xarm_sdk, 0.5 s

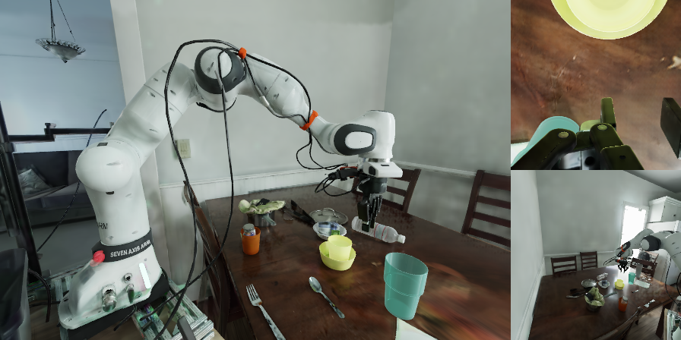R 550 -433 166, -5 -1 -100, 100 -6 -5, 36. Camera -115 -600 485, 70 69 -21, 70 -72 -3
arm.set_servo_cartesian([550.0, -432.6, 165.9, -177.1, 1.0, 86.6])
arm.set_gripper_position(348)

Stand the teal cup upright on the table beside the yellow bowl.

arm.set_servo_cartesian([516.1, -505.7, 190.4, -178.4, 0.1, 80.0])
arm.set_gripper_position(341)
